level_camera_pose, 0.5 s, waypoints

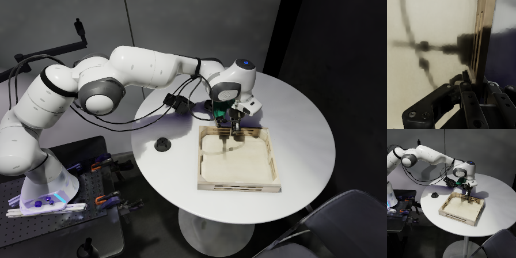R 175 810 690, 0 100 -1, 0 1 100, 15. Camera 837, 0 75 66, 100 0 0
R544702423500600499500501600015

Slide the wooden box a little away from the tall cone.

R546702422499600500498500600000
